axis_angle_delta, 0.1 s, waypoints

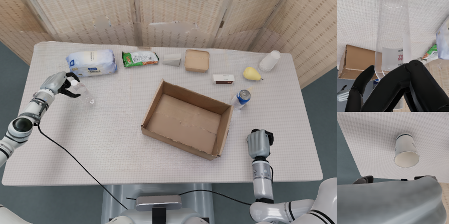R 313 -433 150, 13 -63 -77, 98 20 0, 81, tips -3 87 133, -11 152 143, -18 80 87, -32 84 75, -49 86 65. L 528 363 169, 16 -75 -64, 98 20 0, 56, tips 21 87 127, 42 134 145, 31 82 79, 47 86 69, 60 82 57. Camera 148 4 969, 33 -4 -94, 2 -100 4

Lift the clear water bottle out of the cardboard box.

right position: 0.1 0.0 0.1; rotation: 0.26 0.79 -0.56 0.1; gripper: 8.7; thumb: 0.0 0.1 -0.1; index: 0.0 -0.1 0.0
left position: -0.1 0.0 -1.3; rotation: 0.13 -0.98 0.15 0.3; gripper: 3.2; thumb: 0.0 0.0 0.0
